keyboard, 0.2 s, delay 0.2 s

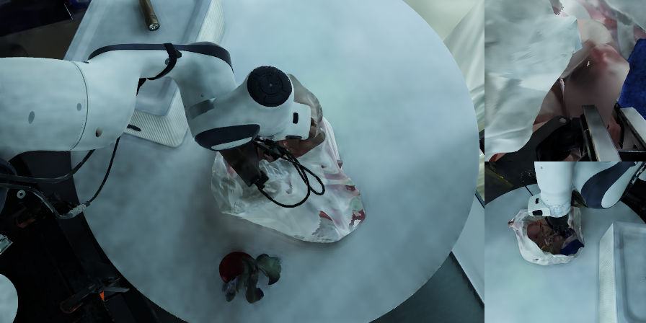R 37 948 316, -1 100 6, -64 -5 77, 18. Camera 1014, 0 96 28, 100 0 0

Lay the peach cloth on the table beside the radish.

> a15 r28 w10 i6 e2 j1 x18
